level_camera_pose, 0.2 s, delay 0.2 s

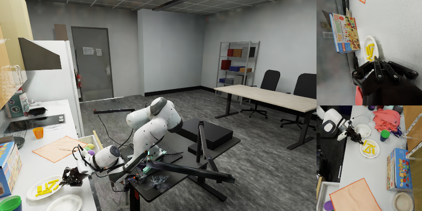R -510 681 779, -85 53 -7, 52 85 6, 7. Camera 716, 0 30 95, 100 0 0
R372670445415553493552585506007

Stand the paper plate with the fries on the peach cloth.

R367660454404527499527596501000
